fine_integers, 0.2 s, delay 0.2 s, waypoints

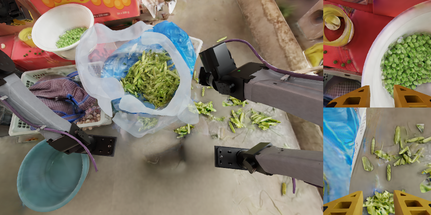R 320 -162 264, 61 -4 -79, -6 -100 1, 28. L 445 576 388, 40 18 -90, 43 -90 1, 20. Camera 25 -16 737, 28 7 -96, 9 -99 -5
32024,-16233,26439,29496,-916,10001,2793,44522,57621,38758,-29068,-6530,-6670,1970

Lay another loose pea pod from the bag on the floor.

30638,-5644,31298,28543,-2264,11153,3374,39762,64562,36684,-27762,-10346,-5543,2008
